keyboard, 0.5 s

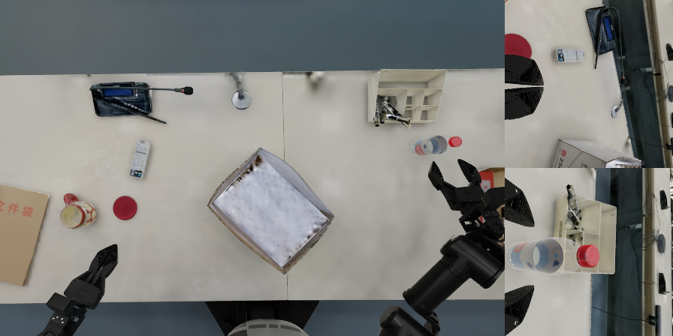R 599 1009 51, -7 56 82, 100 1 8, 78. L -414 926 -208, 31 58 75, 92 0 -38, 0. Camera 1172, -1 100 3, 100 1 0

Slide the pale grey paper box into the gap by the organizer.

R> d1 r12 s3 x49 L> f1
